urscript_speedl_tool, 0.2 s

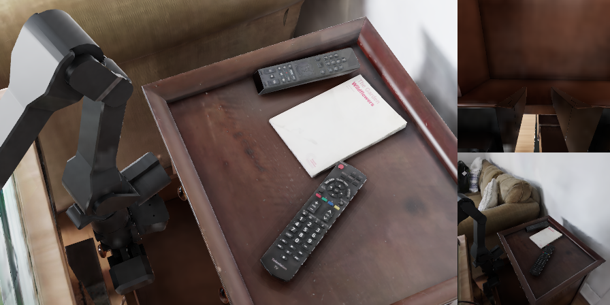R -174 913 372, 5 100 3, 38 1 -92, 33. Camera 1013, 0 85 53, 100 0 0

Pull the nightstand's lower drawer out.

speedl(in_tool([-0.025, 0.004, -0.003, -0.01, -0.15, 0.01]), a=5)
rq_move(157)
